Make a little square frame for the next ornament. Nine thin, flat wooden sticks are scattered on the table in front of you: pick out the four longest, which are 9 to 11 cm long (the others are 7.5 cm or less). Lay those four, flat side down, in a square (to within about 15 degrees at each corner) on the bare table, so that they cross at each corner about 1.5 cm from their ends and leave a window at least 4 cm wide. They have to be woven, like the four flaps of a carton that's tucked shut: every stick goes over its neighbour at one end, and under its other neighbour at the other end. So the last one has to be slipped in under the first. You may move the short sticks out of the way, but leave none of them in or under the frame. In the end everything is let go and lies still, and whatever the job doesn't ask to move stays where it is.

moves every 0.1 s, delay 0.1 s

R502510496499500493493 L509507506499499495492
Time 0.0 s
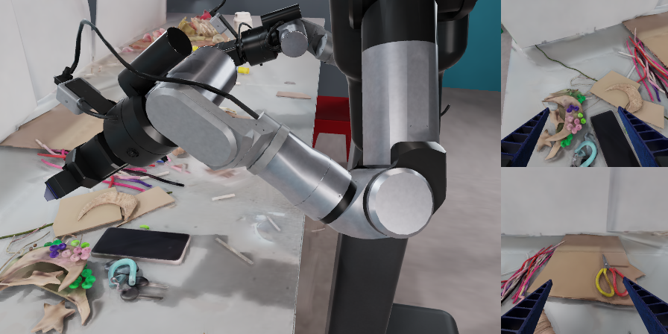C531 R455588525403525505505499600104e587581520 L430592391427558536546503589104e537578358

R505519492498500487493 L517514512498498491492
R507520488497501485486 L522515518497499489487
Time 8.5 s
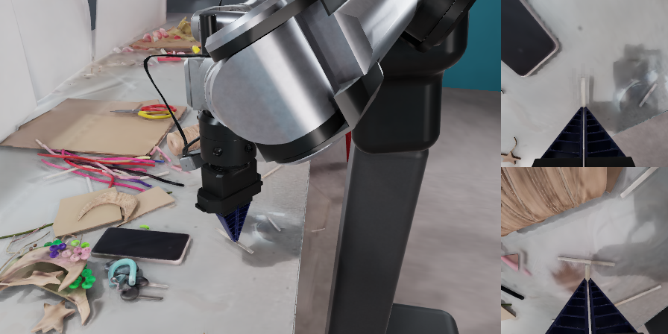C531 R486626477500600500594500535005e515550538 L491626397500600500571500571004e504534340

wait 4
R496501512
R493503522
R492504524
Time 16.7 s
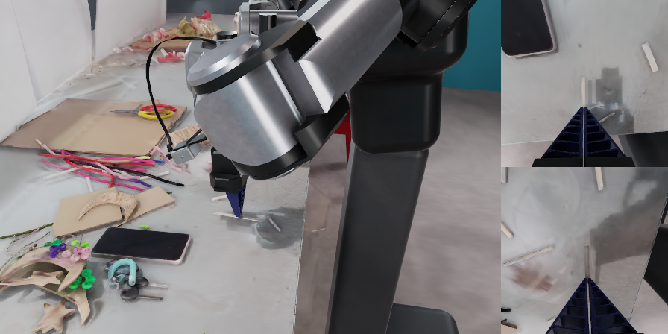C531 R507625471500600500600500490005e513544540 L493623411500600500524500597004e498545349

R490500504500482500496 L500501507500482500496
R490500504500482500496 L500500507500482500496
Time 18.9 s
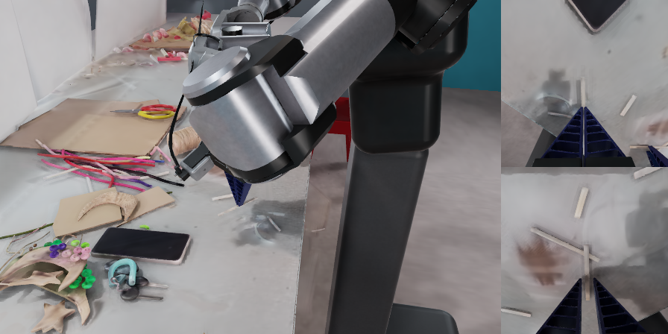C531 R497631475500600500576500565019e511541538 L493623419500600500436500577004e496548353

hold
R500495500 L501503512
R500490500 L502506523
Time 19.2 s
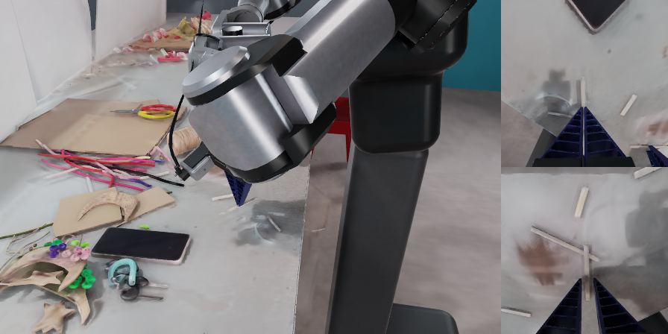C531 R498631475500600500576500565019e510541538 L493624420500600500437500577004e495549354

R504487511500503500500 L502504530
R510488522500505500500 L502501533
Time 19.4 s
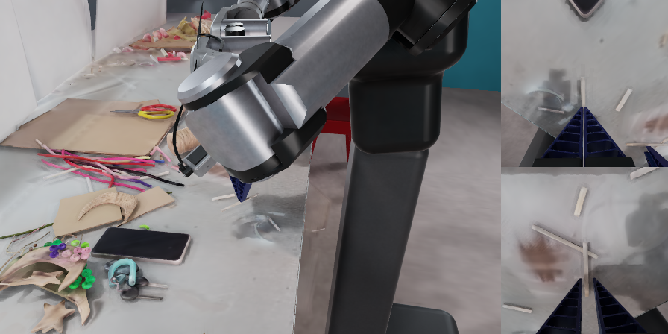C531 R498629475501600500577500564019e511540539 L494625426500600500437500577004e494552360

R512491522500504500500 L501500528
R513493522500505500500 L501501527500499500496e485498528
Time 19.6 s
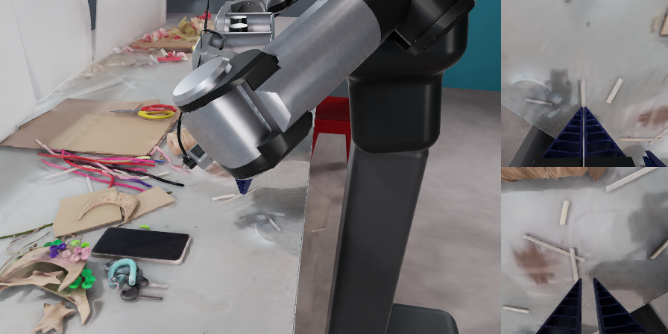C531 R500627480501600500579499561019e513538544 L495625433500600501437500577004e491554366

R514493526500507500500 L501501531e484496532
R513494523500506500500 L500500528
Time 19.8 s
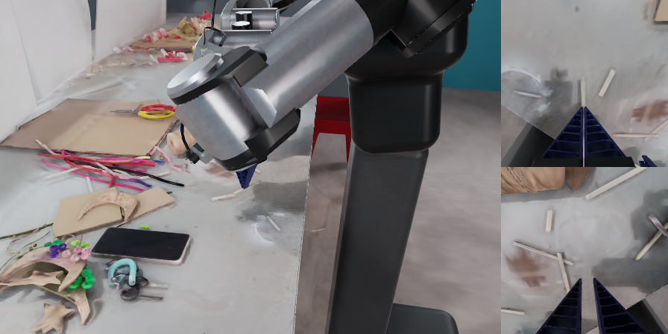C531 R503625485501600501582499558019e517536548 L495625439500600501436500577004e489555372

R512497521499506501500e522498521 L500500522
R513499524499508501500e526498522 L501501520
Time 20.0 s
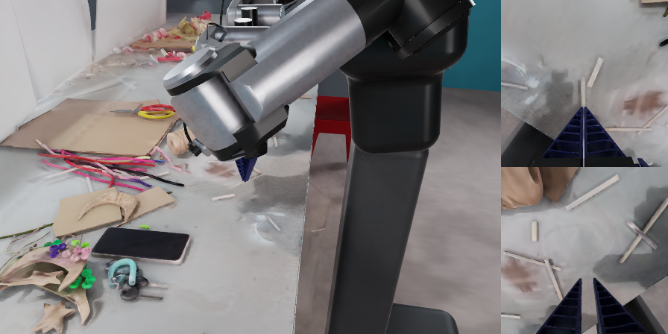C531 R506624490500600501584499554019e521535553 L496625444500600501436499577004e487555378

R514500523500509499500 L501501522e491493524
R511499519500509500500 L500501522e490490524
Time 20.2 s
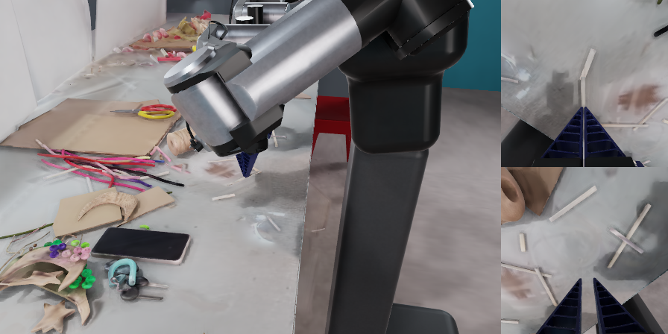C531 R509624495500600500587500549019e527534557 L496625449501600501436500577004e486555383

R508499515500509500500 L499501519
R508500514500508500500 L501503516
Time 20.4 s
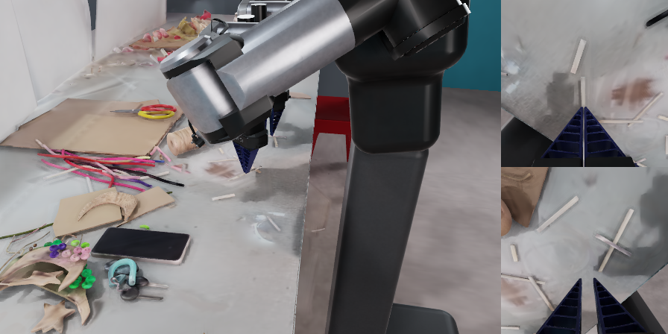C531 R511624499500600500591499542019e530532560 L497625453500600501436500577004e484554388

R506501511500508500500 L500504515
R505502510500509500500 L500504515
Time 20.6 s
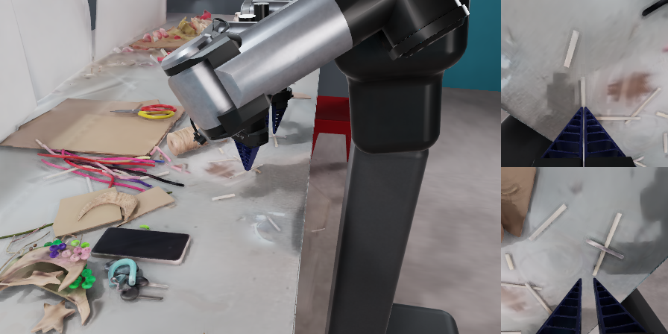C531 R512625502501600500593499537019e533531562 L497626457501600500436500577004e484554391

R503502508500509501500 L500505512e496494513
R504502508500509500500 L499506509e496493510
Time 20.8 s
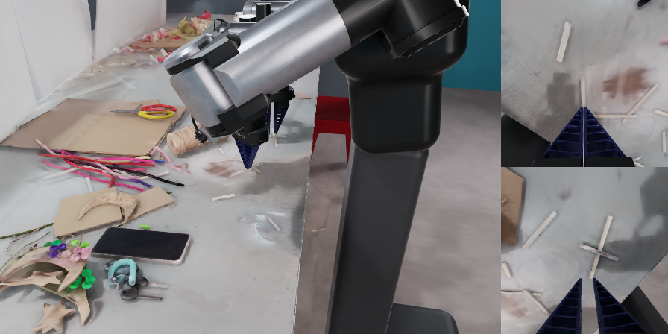C531 R513625504500600500595499530019e535531563 L497626460501600501436500577004e484554394

R504501506499509500500 L498507506
R502501506500508500500 L500507506
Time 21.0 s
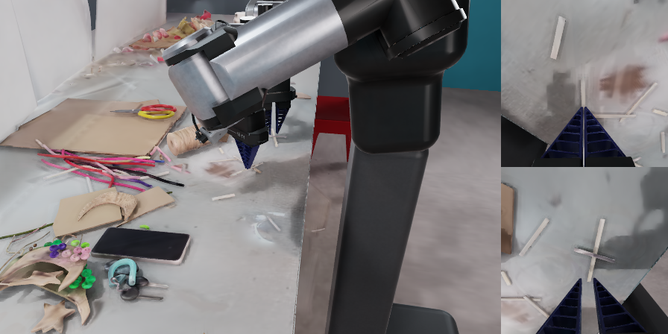C531 R514626505501600500597499524019e537530564 L497628461500600500436500577004e483553396

R501501504500505500500 L499504504
R501500503500505500500 L499504501
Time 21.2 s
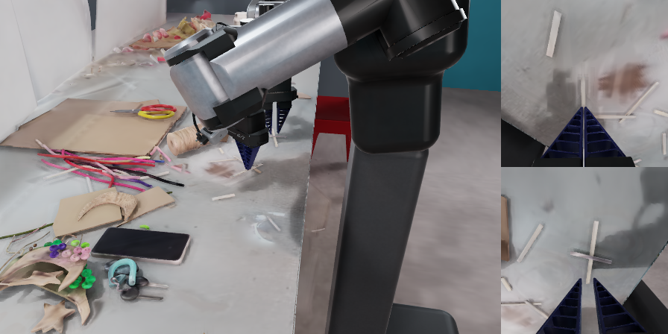C531 R515626506501600500598499519019e539530565 L497629462500600500436500577004e483553397

R501500504500506500500 L499506500
R501501504500505501500 L500507500
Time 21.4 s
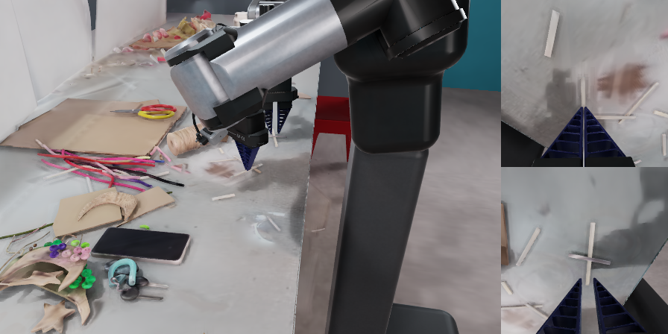C531 R515626507501600500599499515019e540530565 L497629463500600500436500577004e484554397

R501501505500506501500 L500505500
R503501505500507500500 L500504500e498497501
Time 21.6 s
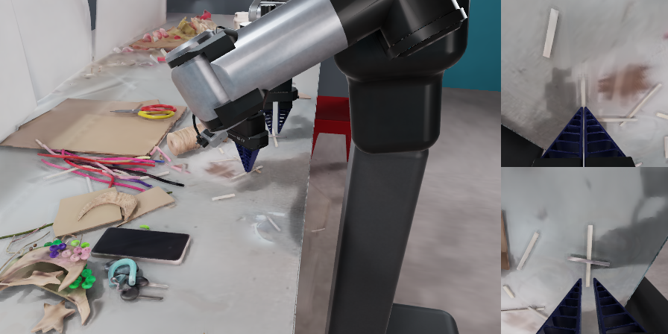C531 R516627508500600500600500510019e541530566 L497631463500600500436500577004e484554397

R501500503500504500500 L499503500e498496501
L498501499500499501515
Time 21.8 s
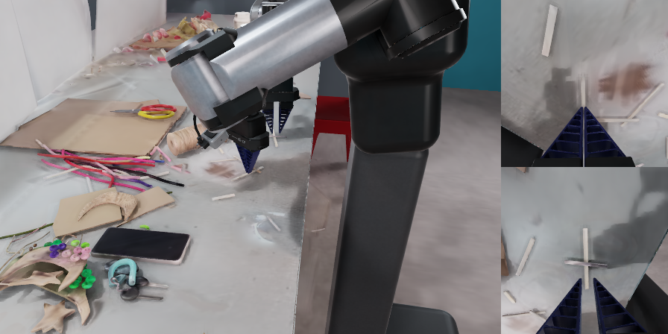C531 R516627508501600500600499507019e542529566 L498631463500600501436500577004e484554397

L499500499500499500515
L499500500500500500510
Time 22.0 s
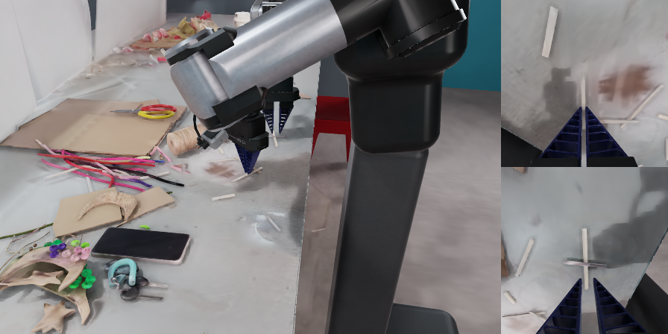C531 R516627508501600500600499506019e542529566 L497631463500600501436500576012e483553397

hold
hold
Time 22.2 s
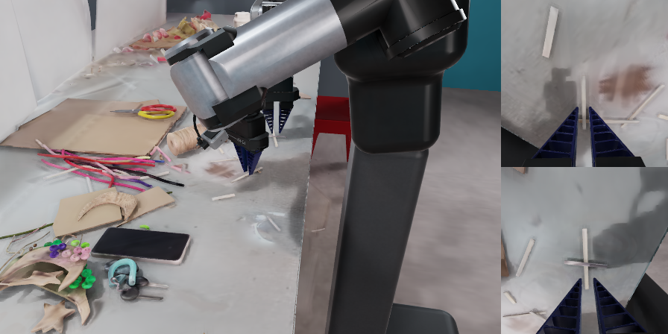C531 R516627508501600500600499506019e542529566 L497631463500600501436500576017e483553397

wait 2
R499505500 L500496500
R499509499 L500491500
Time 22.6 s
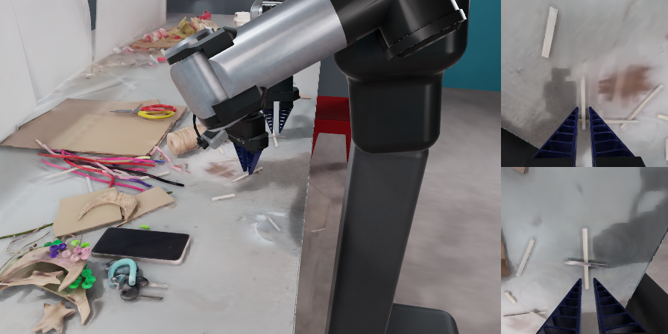C531 R516627508500600500600500506019e542529566 L497631463500600501436500576017e483553397

R501511499 L497487486
R501511499 L494487472
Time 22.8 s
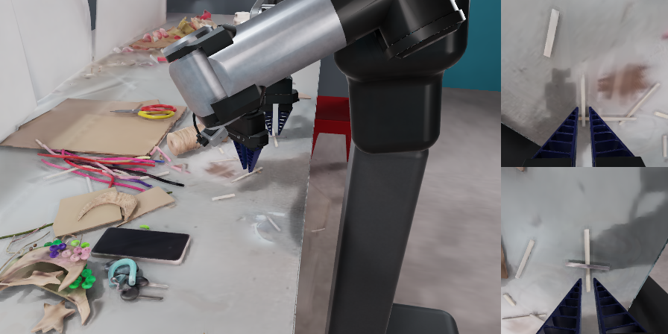C531 R516629508500600500600500506019e542531566 L497629462500600501435499576017e483552396

R501507500 L497492477
R501504503 L499493477
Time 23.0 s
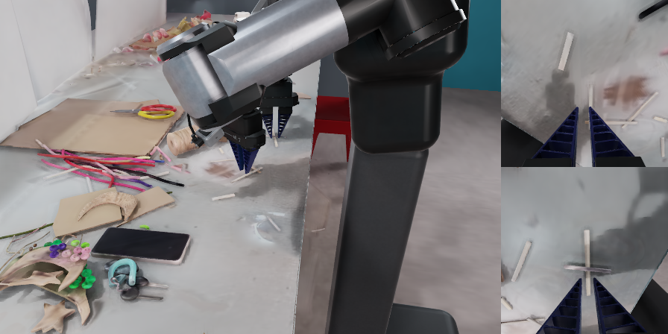C531 R516630508500600500600500506019e542532566 L495627456500600501435499576017e482550390

R500503507 L496492470
R500502510 L495493467
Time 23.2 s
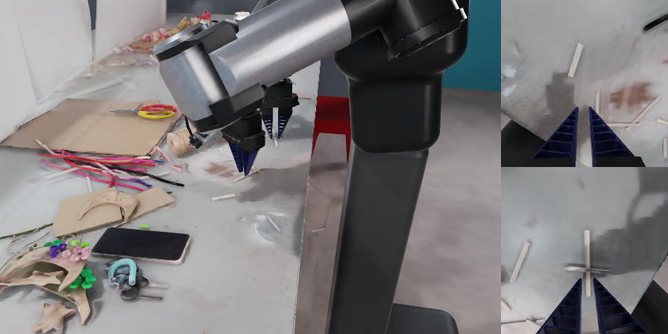C531 R515631509500600500600500507019e542532566 L494625451500600500435500576017e482549385

R500501518 L496496468
R499501526 L496498467
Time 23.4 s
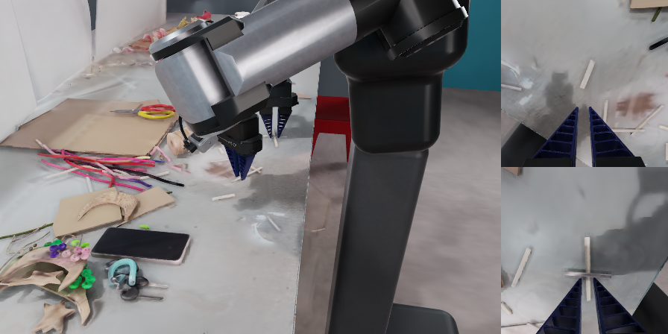C531 R515631511500600500600500507019e543530567 L493624444500600500435499576017e482547378

R499501519 L498499480
R499501518 L499499484
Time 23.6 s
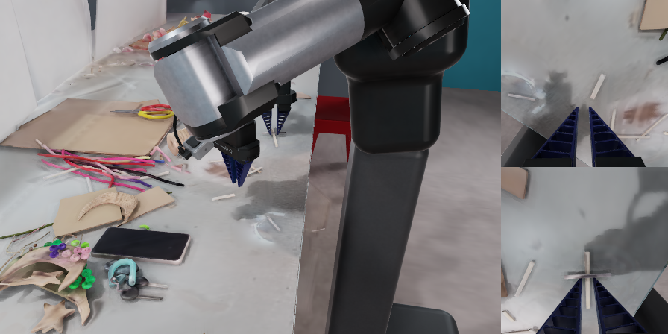C531 R515631516500600500600500507019e546527568 L492624437500600500435500576017e483545372

R498501524 L498499479
R498501527 L498498477
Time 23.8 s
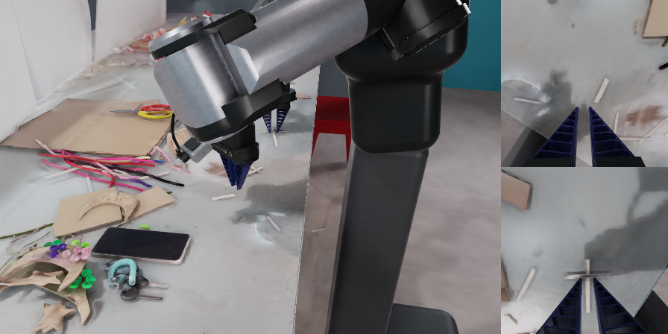C531 R515631520500600499600500507019e548526569 L491624434500600501436499576017e484543368

R499501521 L499497482
R501499496 L499497486
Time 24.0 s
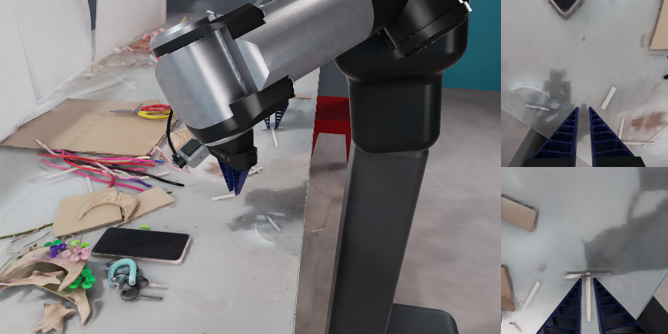C531 R514631525500600500600500507019e550523569 L490623429500600500435500576017e486542363

R502497475 L499498489e507500489
R502497470 L500498493e505502492
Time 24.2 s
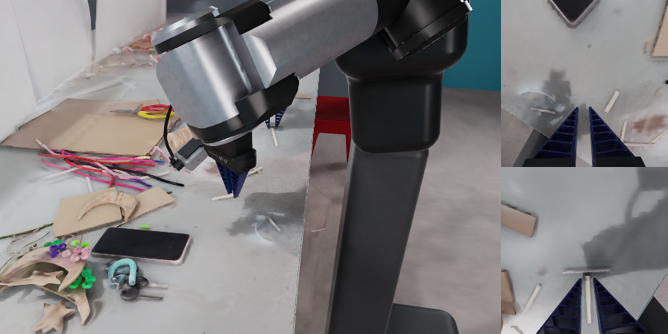C531 R515631523501600501600499505019e549524569 L490623426500600500435500576017e487540361

R501500481e495515497 L500498492
R501503487e497514497 L499498491
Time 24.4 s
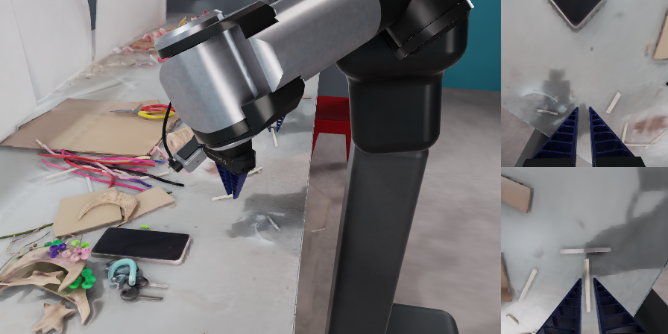C531 R515630518500600500600500506019e547527568 L489622425500600501435500576017e488541359

R501504492 L500499493
R500505498 L500499494
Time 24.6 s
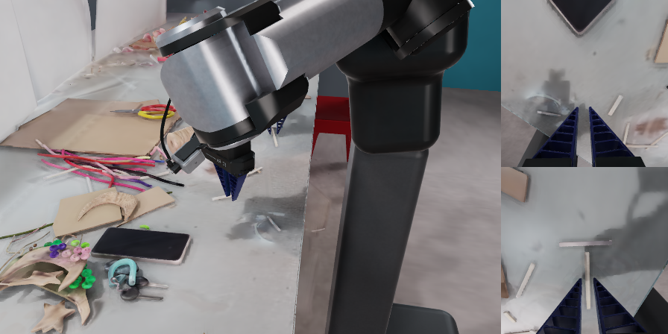C531 R515631515500600500600500506019e546529568 L489622423500600500435500576017e489539357

R501504500500500500481 L500499494
R501502500500499500481 L500498494
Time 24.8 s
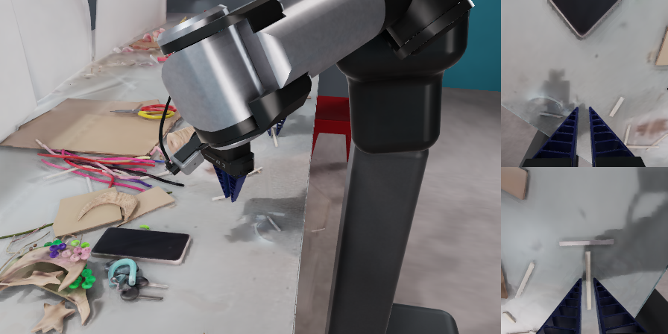C531 R515632515500600500600500506013e546530568 L489622422500600500435500576017e489539356

R501501500500500500494 L500498494
L500499494
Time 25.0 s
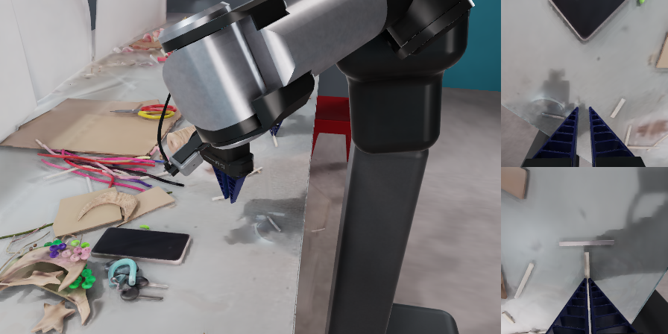C531 R515632515500600500600500507005e546530568 L488622420500600500435500576017e490538355

R501497500 L500499495
R501493500 L501499497
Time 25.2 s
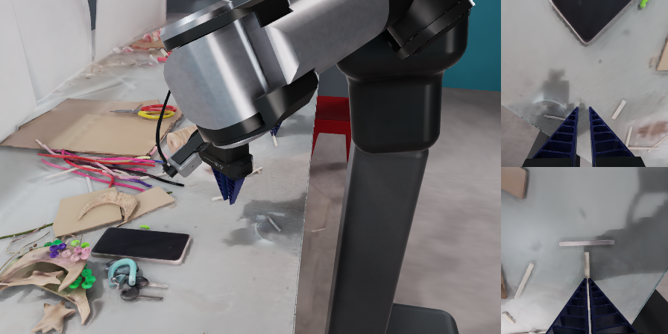C531 R515632515500600500600500506005e546530568 L488622419500600500435500576017e490537354

R500490500
R499491500
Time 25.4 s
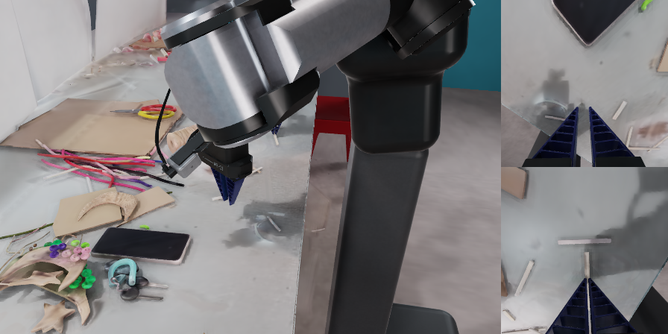C531 R516630515500600500600500506005e547529568 L488621418500600500435500576017e491537353

R499493500
R499494501
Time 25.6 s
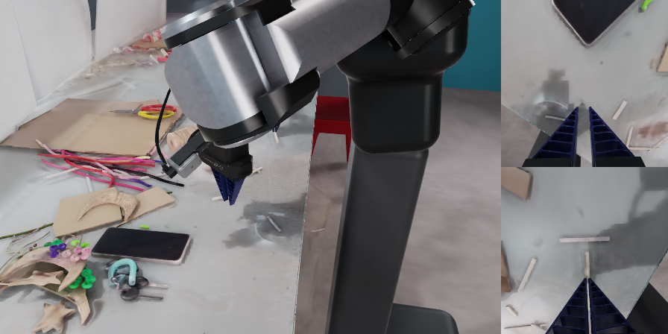C531 R516629515500600500600500506005e547528568 L488621418500600500435500576017e491537353

R499494501
R499493501
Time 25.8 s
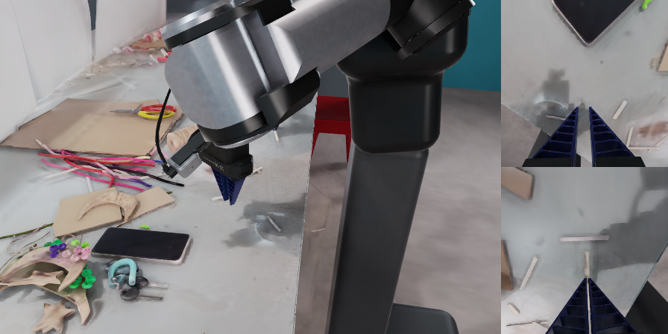C531 R516627515500600500600500506005e547527568 L488621418500600500435500576017e491537353

R499494500
R499497500
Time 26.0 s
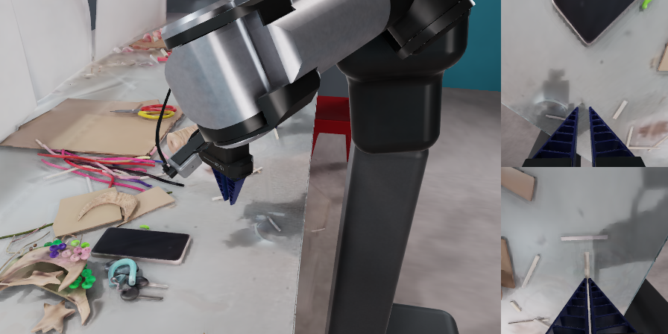C531 R516626515500600500600500506005e547526569 L488621418500600501435500576017e491537353

hold
hold
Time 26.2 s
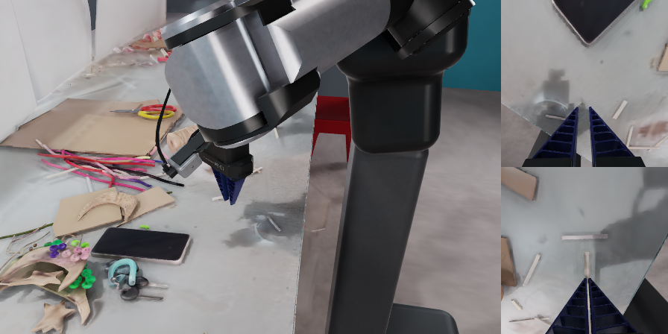C531 R515626515500600500600500506005e547526568 L488621418500600501435500576017e491537353

hold
R493498490500495500496
R486496480500491500496
R480497472500490500496
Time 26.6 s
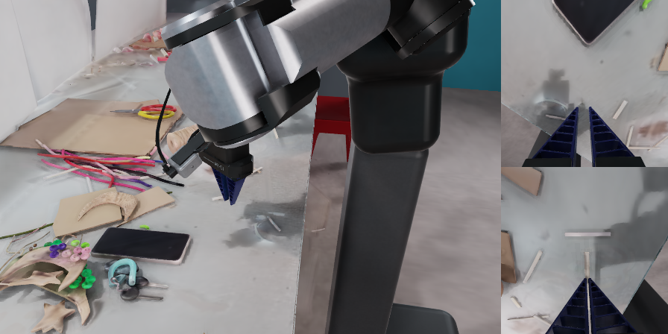C531 R514625512501600500599499511005e544527567 L488621418500600501435500576017e491537353

R479499471500490500496
R481500472500491500496
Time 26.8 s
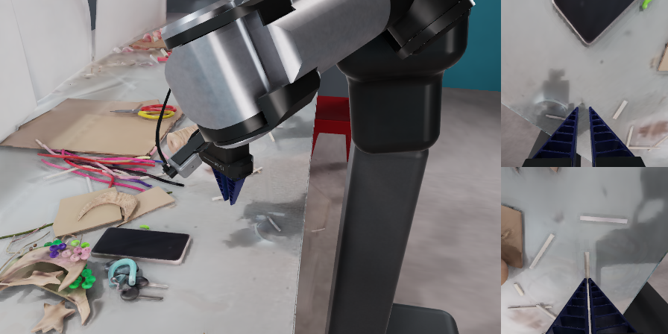C531 R510625507501600500598499518005e538531564 L488621418500600501435500576017e491537353

R482500473500492500496
R481501471500492500496
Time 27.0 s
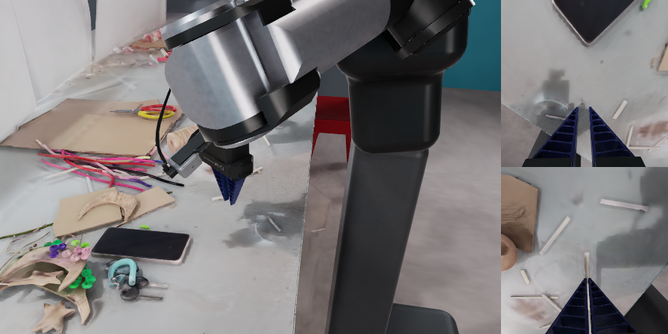C531 R506625501501600500597499525005e532534560 L488621418500600501435500576017e491537353

R482501474500492500496e478516479
R483501474500492500496e479515478
